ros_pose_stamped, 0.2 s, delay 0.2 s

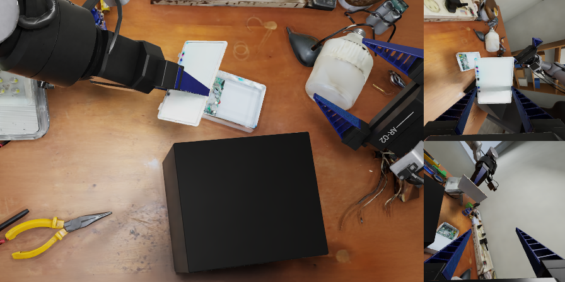R 384 -110 238, 49 87 7, 44 -32 84, 103. L 365 104 217, -1 -84 -55, -34 -51 79, 82. Camera 146 204 847, 22 -21 -95, -4 -98 20
right_pose: {position: {x: 0.3837, y: -0.1100, z: 0.2379}, orientation: {x: -0.350, y: -0.585, z: -0.732, w: 0.018}}
right_gripper: {position: 0.1034}
left_pose: {position: {x: 0.3651, y: 0.1040, z: 0.2169}, orientation: {x: 0.866, y: -0.152, z: 0.078, w: 0.470}}
left_gripper: {position: 0.0816}

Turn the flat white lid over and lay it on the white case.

right_pose: {position: {x: 0.3534, y: -0.0392, z: 0.2498}, orientation: {x: -0.107, y: -0.681, z: -0.724, w: 0.006}}
left_pose: {position: {x: 0.3318, y: 0.0685, z: 0.2455}, orientation: {x: 0.764, y: 0.004, z: 0.068, w: 0.641}}
left_gripper: {position: 0.0712}
